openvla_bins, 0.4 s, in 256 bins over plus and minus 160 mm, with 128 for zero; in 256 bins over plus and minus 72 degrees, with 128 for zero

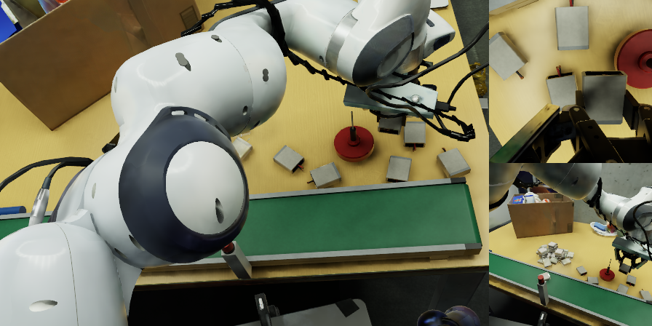R 274 -86 922, 22 50 84, -92 -18 35, 41. Camera 871, -22 -50 -84

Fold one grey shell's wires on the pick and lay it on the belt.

88 176 102 126 123 120 2
